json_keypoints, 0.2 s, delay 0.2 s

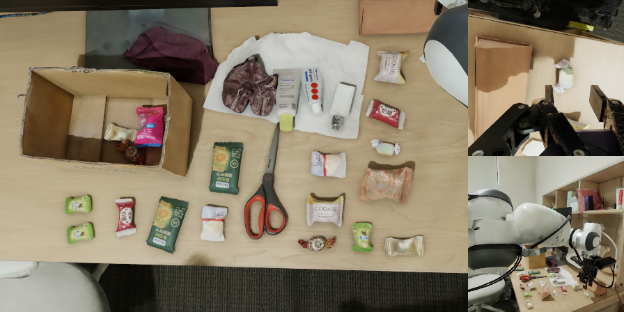R 748 -135 61, 0 1 -100, -100 -1 0, 44. Camera 469 132 868, 19 12 -97, -14 -98 -15
{"arm": {"points": [748.4, -135.9, 180.9, 780.3, -134.8, 61.0, 716.7, -135.7, 60.9]}}

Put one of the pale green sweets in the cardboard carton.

{"arm": {"points": [752.6, -134.9, 154.2, 785.6, -134.1, 34.5, 721.3, -135.6, 34.0]}}
